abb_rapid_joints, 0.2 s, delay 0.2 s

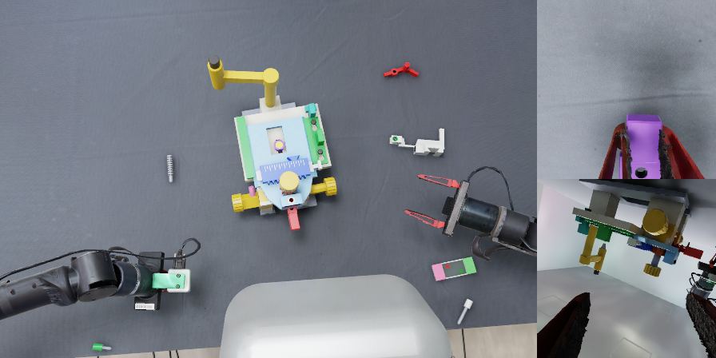R joints -4 102 -62 119 -24 4, 345 -266 145, 47 86 -20, -87 40 -30, 63. L joints -5 113 -42 29 61 24, 237 248 45, -3 -33 -94, -99 13 -2, 21. Camera 169 47 1035, 26 -3 -97, -10 -99 0
T_ROB_R: MoveAbsJ [-4.0,102.1,-62.4,119.4,-24.5,4.3], vmax, fine, tool0;
T_ROB_R: g_MoveTo 63.2;
T_ROB_L: MoveAbsJ [-5.3,113.0,-41.9,29.1,60.5,23.8], vmax, fine, tool0;
T_ROB_L: g_MoveTo 21.3;

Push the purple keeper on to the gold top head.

T_ROB_R: g_MoveTo 63.4;
T_ROB_L: MoveAbsJ [-11.0,123.4,-38.3,24.0,68.0,25.0], vmax, fine, tool0;
T_ROB_L: g_MoveTo 0.0;
